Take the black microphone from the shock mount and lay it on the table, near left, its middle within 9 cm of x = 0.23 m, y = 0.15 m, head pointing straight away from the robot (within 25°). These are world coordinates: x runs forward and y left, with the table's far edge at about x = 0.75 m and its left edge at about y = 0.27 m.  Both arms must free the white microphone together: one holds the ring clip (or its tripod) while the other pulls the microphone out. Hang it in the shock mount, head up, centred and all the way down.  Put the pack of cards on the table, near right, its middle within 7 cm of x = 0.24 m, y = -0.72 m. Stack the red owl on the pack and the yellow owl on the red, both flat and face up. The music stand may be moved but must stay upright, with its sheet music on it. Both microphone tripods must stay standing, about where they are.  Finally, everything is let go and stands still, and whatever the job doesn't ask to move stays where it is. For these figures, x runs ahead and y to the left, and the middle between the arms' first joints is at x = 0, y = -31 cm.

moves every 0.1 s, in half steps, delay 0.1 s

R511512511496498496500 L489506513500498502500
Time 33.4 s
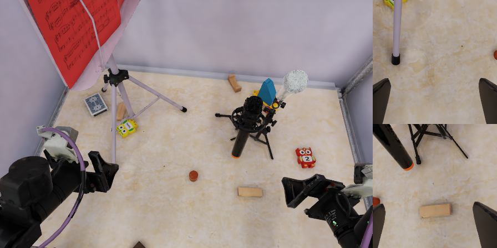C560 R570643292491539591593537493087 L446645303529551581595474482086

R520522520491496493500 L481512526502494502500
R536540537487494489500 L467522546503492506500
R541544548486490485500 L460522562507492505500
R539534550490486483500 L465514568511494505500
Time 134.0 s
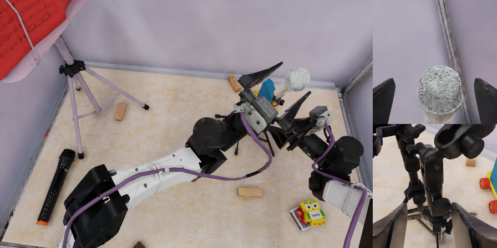C560 R567658342439500579579505561043 L556593330568438538563523426077

R485480528510500495500 L534540515493498509500
R481480530508500495500 L536538514493498509500
R479482530508498495500 L536538516493500509500
R479482528508498495500 L534540515493500509500
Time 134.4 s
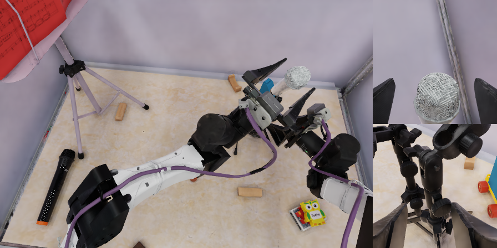C560 R566657344440500580580505560043 L558591331569438539563523426077

R482484522508498495500 L529544513493500509500
R486486518508498495500 L527548509493500509500
R487486513506498495500 L525550507493500507500
R487486513506498495500 L523548508493500507500
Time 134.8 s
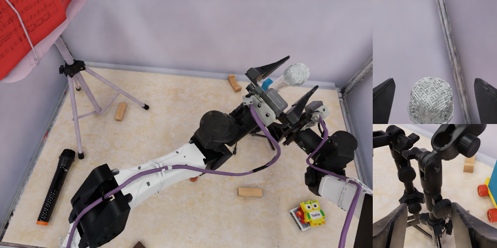C560 R565657346440500580580504560043 L559591332569439539563524426077

R487484511506498495500 L523546508495500507500
R487484511508498495500 L521542506495500507500
R487486511506498495500 L512526503
R493488507506498497500 L504506502
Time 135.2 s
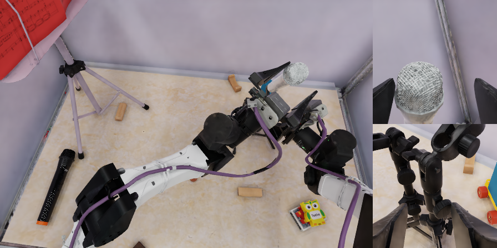C560 R564657346440500580580503560043 L561596332571442540562524425077

R496492504 L500506504
R500494502 L500506502
R500494502 L502506502
R500494500 L502506502
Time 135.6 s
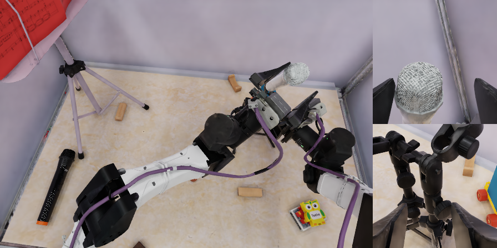C560 R564656347440499580580502560043 L562596333570442540562524425077

R500494500 L502506502
R500496500 L502504502
R500494500 L502506502
R500494500 L502504502
R500496500 L502506502
R500496500 L502506500
R500496500 L502504500
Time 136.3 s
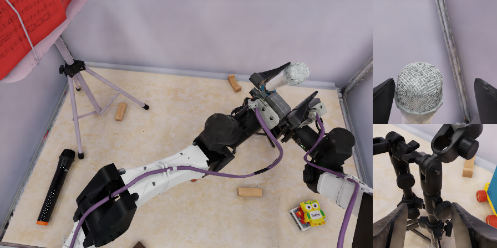C560 R564656347440499580580502560043 L562596333570442540562524425077

R500496498 L502504502
L502504502
L502504500
R500496502500494500500 L502504500
R502494504500488500500 L500504500
R505492508500478500505 L500504500
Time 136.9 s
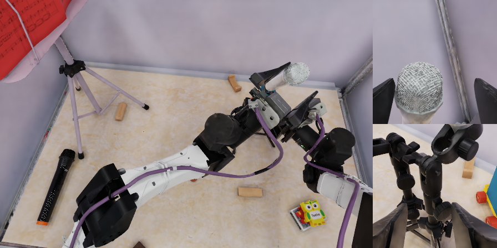C560 R564655348439498579579501561043 L562596333571442540562524425077

R509496507498472500505 L500504502
R515512505492470501508
R518522502486470501500 L494486497503498494500
R510526501484478504500 L491482495503498494500
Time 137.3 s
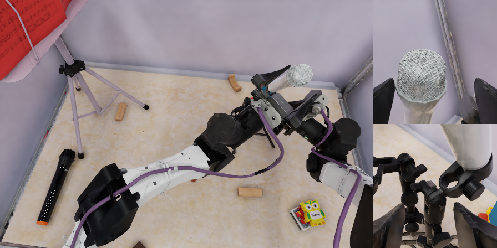C560 R562650350428494569569494572049 L563599333572445541561524425077

R502530502480484504500 L491480495503498494500
R496532502479494506500 L491482495503500494500
R497532506479500506500 L491482495503500494500
R495534511479504506500 L491484495503500494500
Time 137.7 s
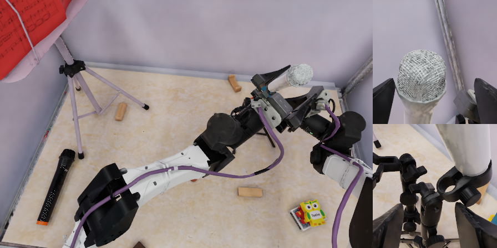C560 R563649351421495562562492578051 L563598333572444541562524425077

R491534513479504506500 L494486497
R493534513479504506500 L496492496
R491536513479506506500 L498496498
R491538515481506506500
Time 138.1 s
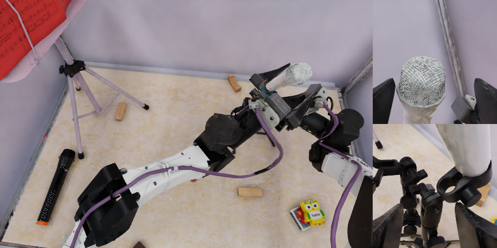C560 R561649352421495561561492579051 L562597333570442541562523425077

R493538513481506506500
R491540515481506506500
R489542513479506506500
R489540513479506506500
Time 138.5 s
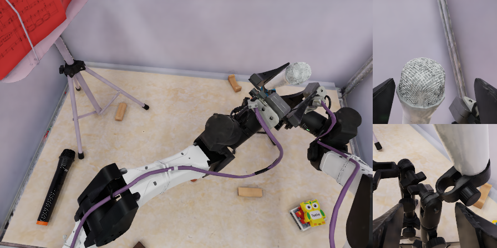C560 R560649353421495561561492579051 L562597333570442541563523426077

R493540509479506506500
R495534507481506506500
R498532504483506506500
R498532502483504506500
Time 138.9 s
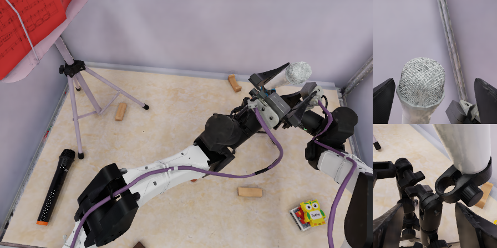C560 R559651354421495561561494579051 L562597333570442541563523426077

R498530502483504506500
R498528502483504506500
R500522500484504504500
R502516500490504503500
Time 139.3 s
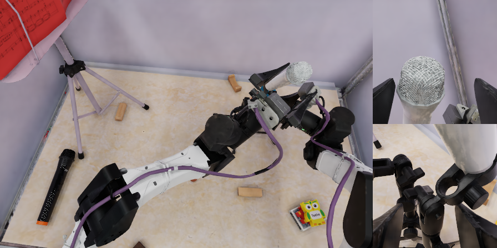C560 R559653354422497562562498578051 L562597333570442541563523425077

R504510500494502501500
R506504499
R506504497
R506502499
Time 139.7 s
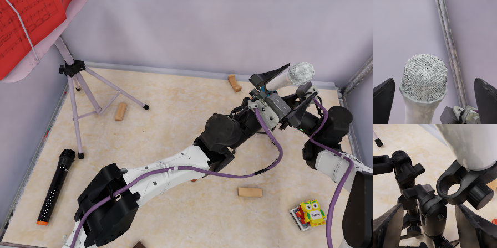C560 R558654354422498563563501578051 L562597333570442541562523425077

R506500499
R506500499
R506500499 L498496500
R506500499 L498496500
R504500498 L498496500
L498496500
L498496500
L498496500
L498496500
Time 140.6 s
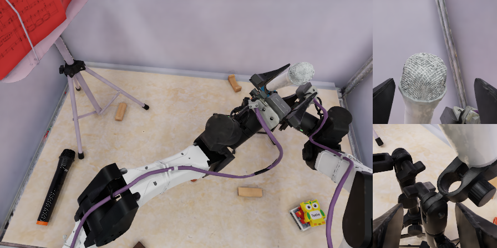C560 R558655354422499563563502578051 L562597333571442541562523425077

L498496500
L498496500
R504494504 L498496500
R509494505 L498496498
R509494505
R507492505 L498496500
R504492504502498500460
R500492504502498500460
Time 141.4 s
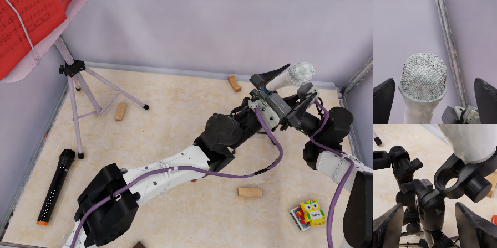C560 R559655354422499563563502578046 L562597333571442541562523425077

R500492504502498500465
R498498502498498502486
R498496502500498502486
R498496502500498500486
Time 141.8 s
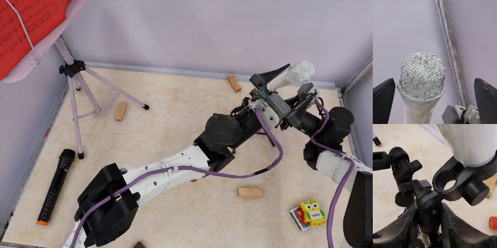C560 R559655354422498563563501578021 L562597333571442541562523425077

R500494500500504502490
R502492498500508502490
R505490493500516502490
R507492489500524502490
R511492485498530502490
R512492483498532500490
R508492483500534500490
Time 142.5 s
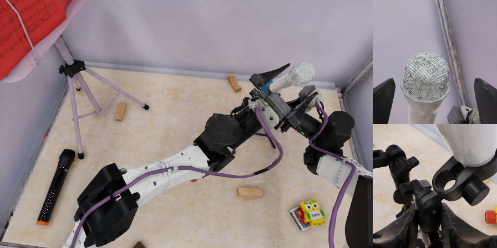C560 R561655353428498569569501572021 L562597333571442541562523425077

R506492483500534500490
R506492483502534500490
R506492483502534500490
R508492483504532500490
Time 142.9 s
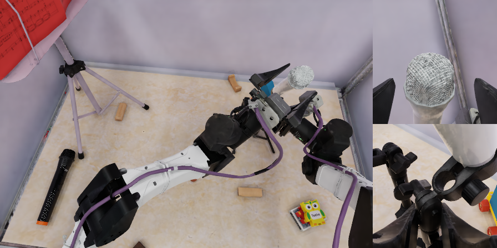C560 R562655351438500578578502562021 L562597333571442541562523425077

R508494483504532500490
R509496485504528500490
R509500487502524500490
R507500489502518500490
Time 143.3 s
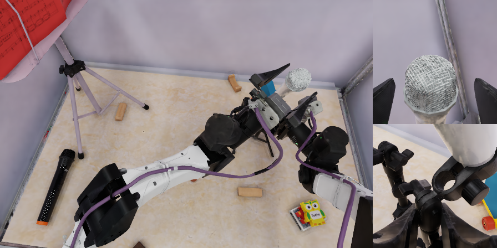C560 R563655350448499585585501552021 L562597333571442541562523425077

R505500491502512500490
R501500490502508498490
R501500490502506498490
R501500490502506498490
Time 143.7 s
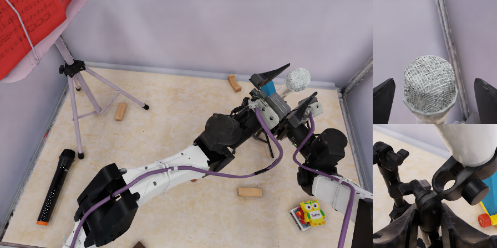C560 R563655350451499587587501549021 L562597333571442541562523425077

R501500490
R499500490
R497500494
R498500496
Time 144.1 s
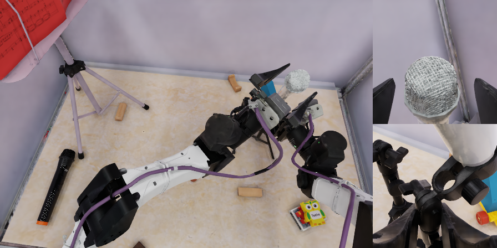C560 R564655349454499589589501546021 L562597333571442541562523425077

hold
R496500498
hold
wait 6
L500500500500500500460
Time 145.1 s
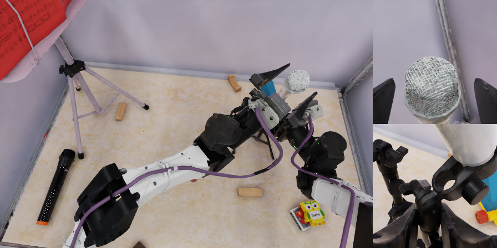C560 R564655348454499589589500546021 L562597333571442541562523425077

L500500500500500500460
L500500500500500500467
L500500500500500500483
L500500500500500500483
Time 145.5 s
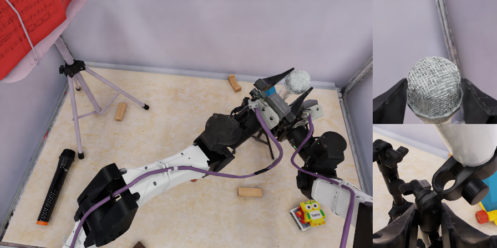C560 R564655348454499589589500546021 L562597333571442541562523425051

L500500500500500500483
R500504500 L500494496
R500510500 L497486492
R500510500 L495480490
R500510500 L492474485
R502510502 L492470483
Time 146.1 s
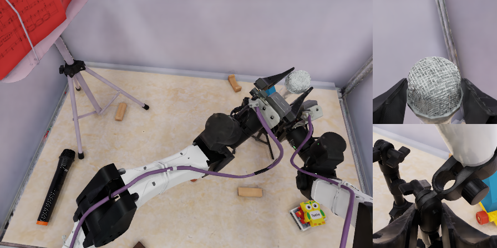C560 R563655348454498589589500546021 L562597333571443541562523425051

R502510504 L490464479
R506510503 L489458475
R506510503 L487452471504500496490
R511510505 L487448467505500493490
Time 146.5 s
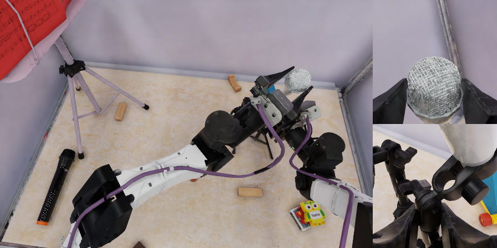C560 R562655348452498588588499548021 L561596333572446543562524425051

R513510507496504502490 L487448467505502491490
R513510507496506502490 L486442463507502489490
R513510507496506502490 L484438461507502489490
R511510507496504502490 L484432459507502487490
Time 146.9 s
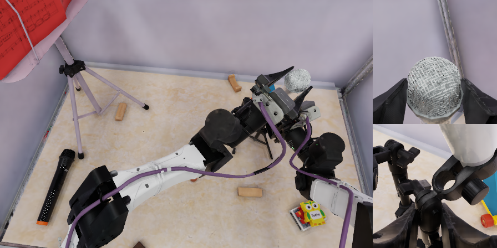C560 R561655347451498587587499549021 L561596333573448544562524425051

R511510505496504502490 L484428457509504487490
R507510505496504502490 L484428459509504485490
R506510503494504501490 L484430461511504485490
R502510502 L487450471509504487490
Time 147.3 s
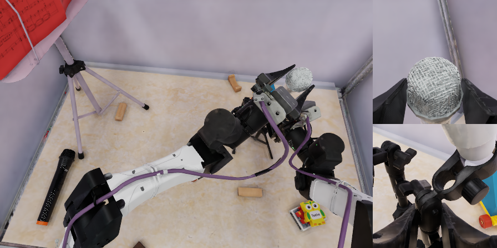C560 R562655348453497588588499547021 L560591330573447544562524426051

R500508500 L494474483505502491490
R498508498 L499488488503502494490
R498508496 L501490488504502496490
R496508496 L501490490504502496490
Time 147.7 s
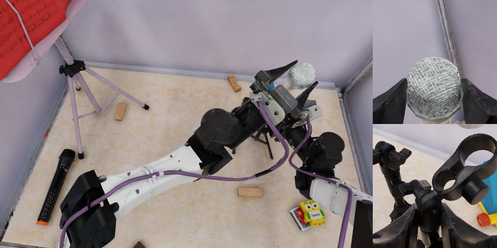C560 R563655349454497589589500546021 L559587329571444543563523426051

R496508496 L501492490
R496508496 L501496494
R496508496
R496508496
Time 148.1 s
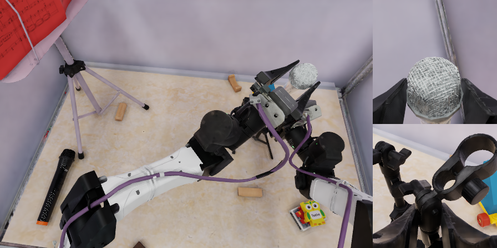C560 R563655349454498589589500546021 L559586327570442541563523426051

R498506496 L502504502
R498504496 L502504502
R498504496 L502504502
R498504498 L502504502
R498504498 L502504502
R498504498 L502504502
R498504498 L502504502
R498504498 L502504502
R498504498 L502504502
R498504498
R498504498 L502504502
R500504498500500500536 L502504502
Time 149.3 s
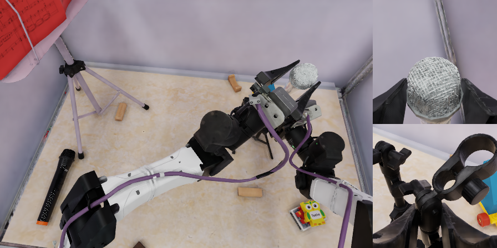C560 R563655349454498589589500546021 L559585327570442541562523425051

R498504498500500500536
R500502498500500502532
R500476502510500501500
R503452508520502502500
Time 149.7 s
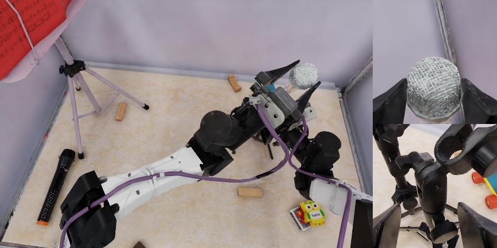C560 R562662347453507588588505547056 L559585327570442541562523425051

R501448510522502502500
R503448510522502500500
R510448495520502500500 L495500507494500503490
R518448480518502500500 L489498513488502503490
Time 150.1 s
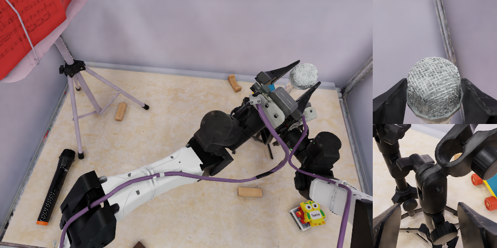C560 R562661347453505588588503547056 L559586327571442541562523425051

R531450453516500502500 L477494527477502506490
R539448432516498502500 L462484538467504509490
R532446440518496502500 L455470535470504505490
R521424450522492504512 L442456540466504505490
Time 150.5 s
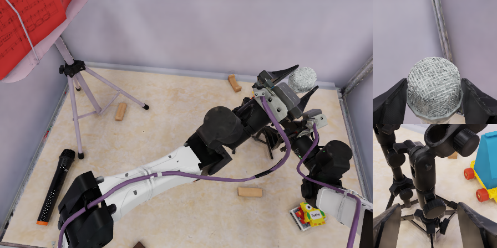C560 R568659341455504589589503545056 L560590330575452545559520422051

R514408460525488507512 L440448540462506504490
R505416467523488508510 L453460529466506503490
R497406468523490508509 L456466527464508506490
R493402471519490506508 L458474526463508508490
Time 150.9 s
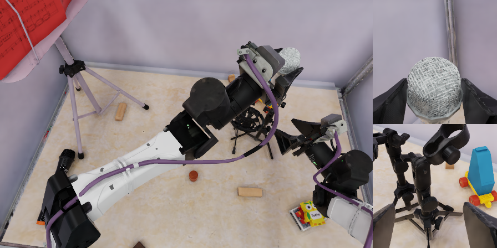C560 R572650336453495588588502547068 L552585337576462552559510420051

R489408471515492507506 L464480526465508508490
R491404473515492507508 L460480526465508508490
R492414477511494507508 L461488528465506508490
R496424482509494507506 L464494526465506508490
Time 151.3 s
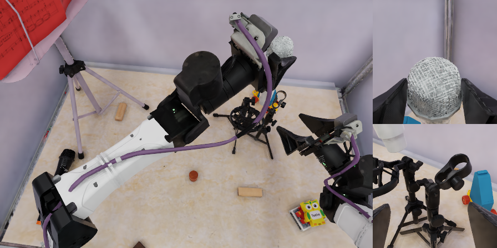C560 R571639332450488586586500551079 L548582341580473554556500417051

R499428488509496505500 L472500523469506507490
R499430490511496505500 L483518526471506509490
R499438492508496503500 L491536529471504511490
R499444492508496503500 L501550530471504511490
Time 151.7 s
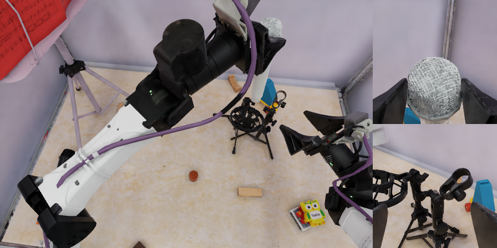C560 R571632330449485584585502552082 L541575343580479556555492417051

R499446494508498503500 L503554530473504511490
R498452496508498501500 L505550526479502508490
R498458498508498501500 L506546519484502506490
R500462500508500501500 L508542515490500505490
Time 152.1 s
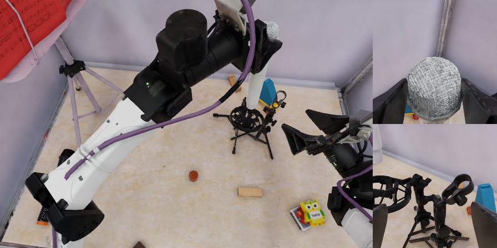C560 R571630329448484584585502553082 L541579345582488556554487417051

R500464500508500501500 L506534517492500503490
R500464500508500499500 L506534517494500503490
R500464500508500499500 L506532517494500501490
R500466500508500499500 L504532520494500501490
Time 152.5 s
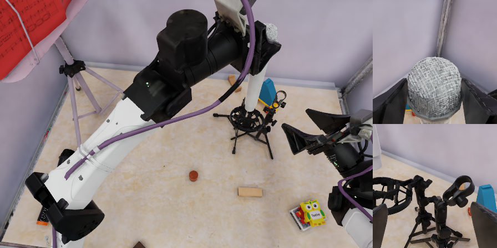C560 R571628329448483584584502553082 L541580345583490556554486417051

R500478500 L504528518
R500492500 L502520518
L503516514
L503510510
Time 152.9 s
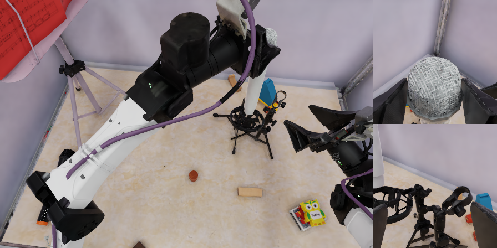C560 R571625329447481583584501554082 L542583345583492555554485417051

L503506510
L503504508
L502500504
hold
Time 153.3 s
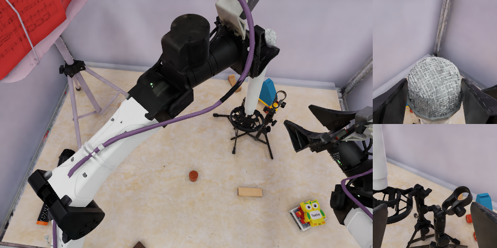C560 R571625329447481583584501554082 L542584346583492555554484417051

L500494498
L498492498
L498492498
L498492498
L498494498
L498492498
L498492498
L498496500
L496500502
L496500502
L496502502
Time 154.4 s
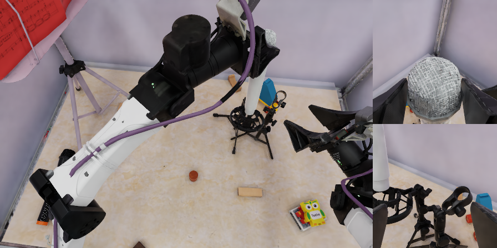C560 R571625329447481583584501554082 L542585347583492555554484417051

L500512500498498502490
L504524500
L506534499497500506490
L504542504495498507490
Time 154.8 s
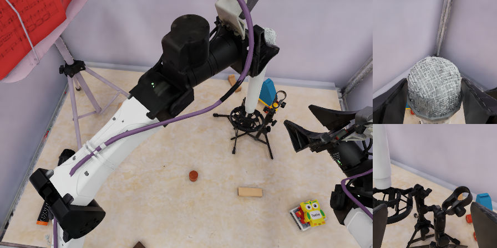C560 R571625329447481583584501554082 L542586348583491555554484417051

L504540500497498506490
L506544497497500508490
L506552495497500508490
L507546491497500508490
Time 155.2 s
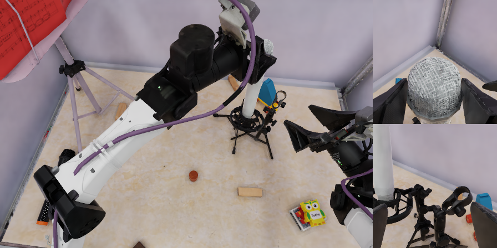C560 R571625329447481583584501554082 L544594349583497556554483418051

L509552489497500508490
L507550485499500508490
L506554481501500508490
L506570477499500510490
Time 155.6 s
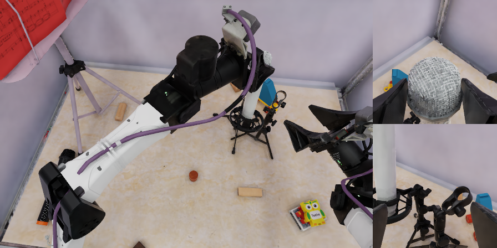C560 R571625329447481583584501554082 L546601349584499555554481418051

L508594477495500515490
L512618477492500519490
L512640477488500521490
L512662477483500526490
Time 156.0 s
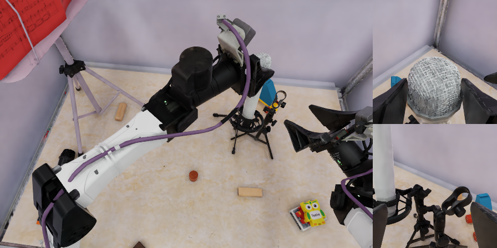C560 R571625329448481583584501554082 L545601347583491554553483417051

L514662482479500530490
L517658486475502535490
L519656490474502537490
L519660490472502537490
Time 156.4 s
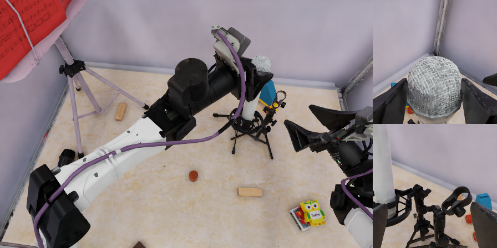C560 R571625329448481583584501554082 L544601345583485554552485416051

L517660490472502537490
L517660492470500539490
L515652492470500539490
L512648495470500537490
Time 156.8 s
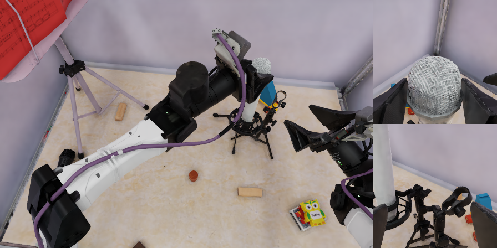C560 R571625329448481583584501554082 L545602345582484554553486416051

L512644495468502538490
L509664493467502536490
L507658493467502536490
L501602488482500520490
